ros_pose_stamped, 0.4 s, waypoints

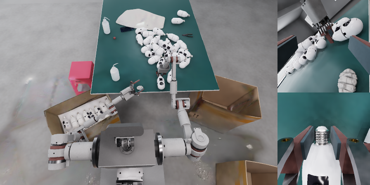R 684 -285 34, 23 5 -97, 0 -100 -5, 29. L 543 -103 114, 57 -82 0, -59 -41 -70, 77. Camera -118 -49 1188, 48 -2 -88, -4 -100 0
right_pose: {position: {x: 0.6843, y: -0.2845, z: 0.0342}, orientation: {x: -0.993, y: 0.001, z: -0.118, w: 0.026}}
right_gripper: {position: 0.0285}
left_pose: {position: {x: 0.5426, y: -0.1030, z: 0.1140}, orientation: {x: 0.456, y: -0.541, z: 0.704, w: 0.066}}
left_gripper: {position: 0.0772}

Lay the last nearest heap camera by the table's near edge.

right_pose: {position: {x: 0.6737, y: -0.2874, z: 0.0650}, orientation: {x: -0.993, y: 0.001, z: -0.117, w: 0.026}}
right_gripper: {position: 0.0460}
left_pose: {position: {x: 0.5426, y: -0.1030, z: 0.1140}, orientation: {x: 0.457, y: -0.540, z: 0.704, w: 0.067}}
left_gripper: {position: 0.0781}
